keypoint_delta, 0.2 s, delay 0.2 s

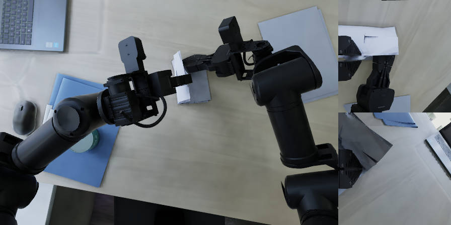R 50 698 195, -76 64 11, 45 40 80, 0. L 45 605 124, 52 81 26, 82 -56 12, 9. Camera 718, 0 100 5, 100 0 0

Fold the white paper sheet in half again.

R504495501500500500500500500 L536517506484511497498500499
